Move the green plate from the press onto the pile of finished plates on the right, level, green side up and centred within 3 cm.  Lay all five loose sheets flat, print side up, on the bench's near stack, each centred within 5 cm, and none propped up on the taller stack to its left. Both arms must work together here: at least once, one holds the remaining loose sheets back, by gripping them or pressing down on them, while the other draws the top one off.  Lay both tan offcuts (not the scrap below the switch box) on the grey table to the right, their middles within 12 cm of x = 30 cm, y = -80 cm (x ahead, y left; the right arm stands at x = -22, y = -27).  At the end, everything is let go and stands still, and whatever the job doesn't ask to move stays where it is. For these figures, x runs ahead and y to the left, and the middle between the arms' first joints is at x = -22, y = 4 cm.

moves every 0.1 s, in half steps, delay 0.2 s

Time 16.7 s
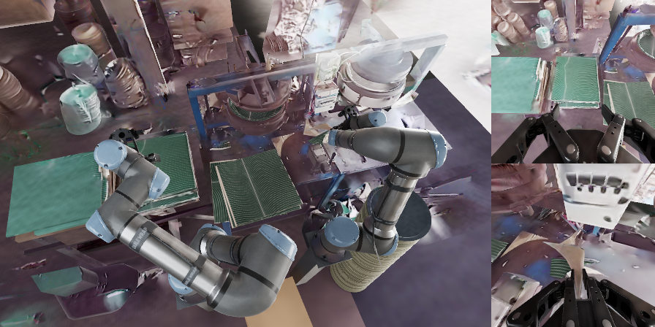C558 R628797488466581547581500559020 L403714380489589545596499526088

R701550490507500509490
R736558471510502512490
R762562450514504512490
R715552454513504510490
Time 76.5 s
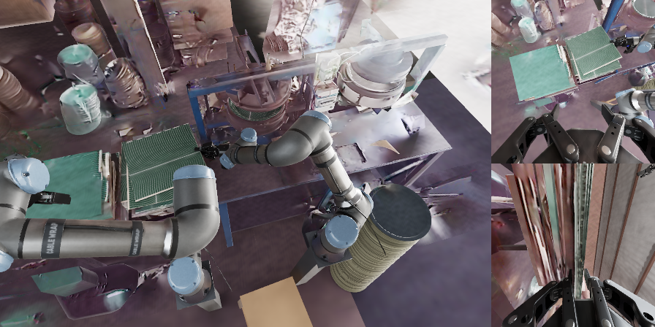C558 R434790448400500503500400500029 L355691334502595531600499495088

R549488497500514498500
R551478485499524494500
R552468475497536490500
R558456464496546483500
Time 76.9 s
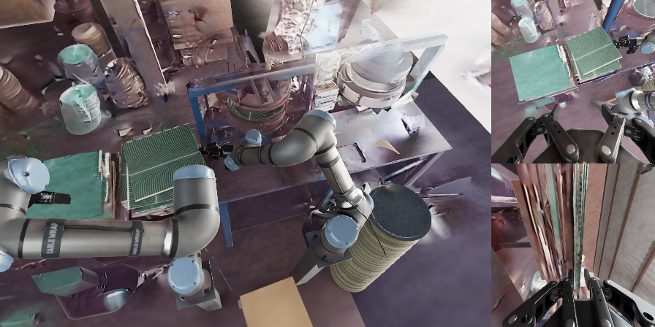C558 R440790448400501508499400500029 L355691334502595531600499495088

R565450457493554481500
R577442452489558480500
R590438452487560480500
R603432454482562481500
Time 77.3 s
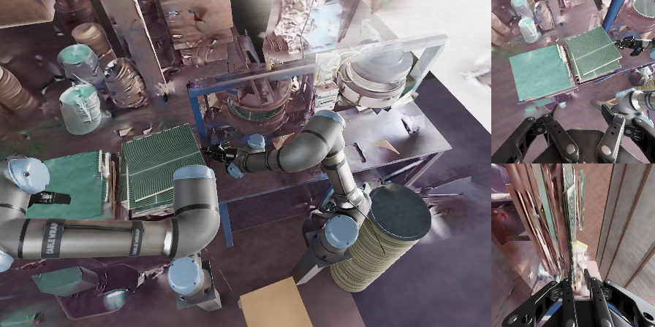C558 R448784443405509531492400504029 L355691334502595531600499495088

R613426458478562483500
R623422459476562486500
R629418462473562488500
R631418462473560488500
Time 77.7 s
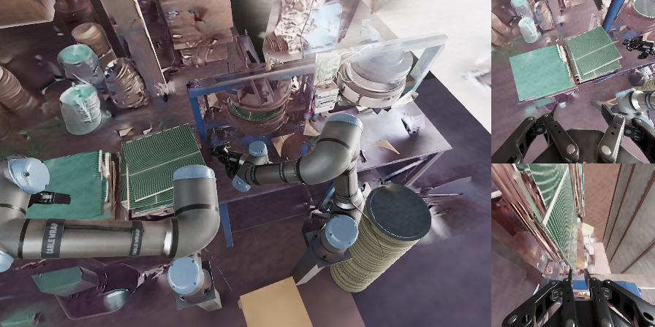C558 R460776438417520552487402516029 L355691334502595531600499495088

R633416462471560488500
R635416463471560490500
R635414463471560490500
R633412462473560490500
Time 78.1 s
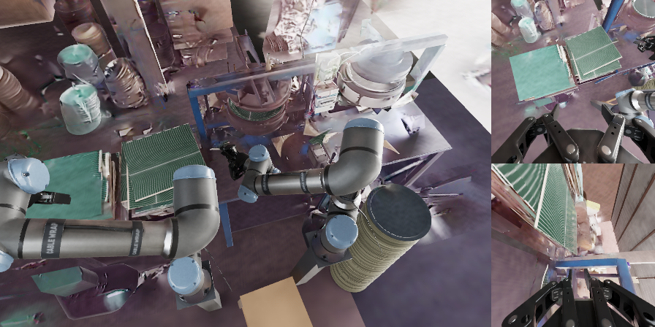C558 R474768434432530567487405530029 L355691334502595531600499495088

R633410462473562490500
R631410462473560490500
R631408462473560490500
R612418467477552491500
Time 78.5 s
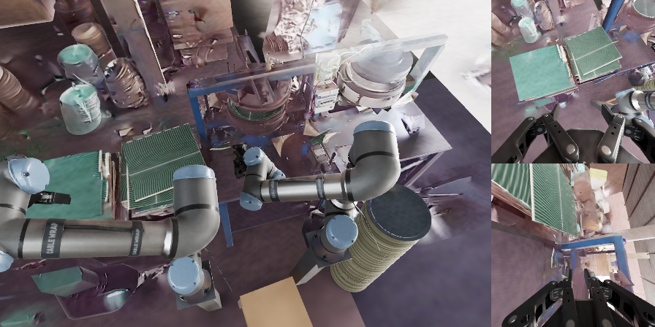C558 R491757429455544578493411546029 L355691334502595531600499495088

R595428473481544493500
R565448481488530496500
R540466490494520497500
R521480493496510499500
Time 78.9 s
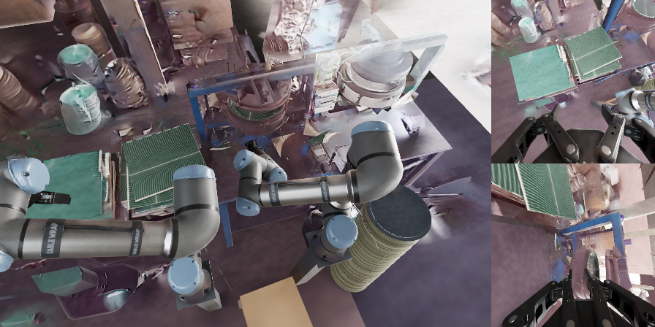C558 R503750426471552580499416554029 L355691334502595531600499495088

R510488497
R504494499
R502496498
hold
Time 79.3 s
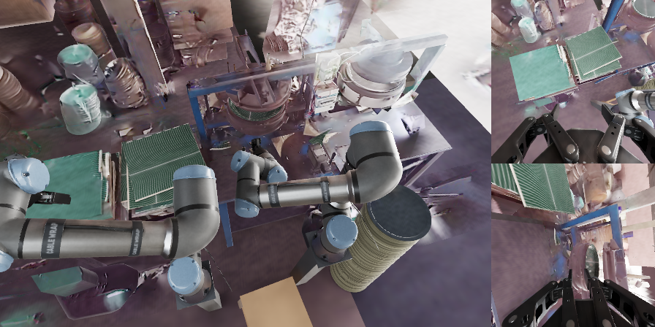C558 R505747425475553581501417555029 L355691334502595531600499495088

hold
hold
hold
hold
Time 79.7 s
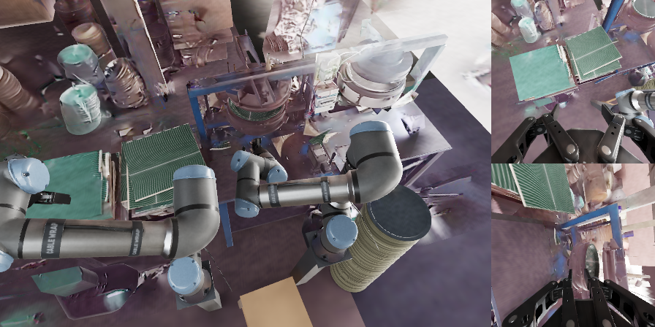C558 R505747425474553581501417555029 L355691334502595531600499495088

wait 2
R501510506500502502500
R505532519493508507500
R512564542484518516500
R522604570472530526500
R535642598462540537500
R547672624454550550500
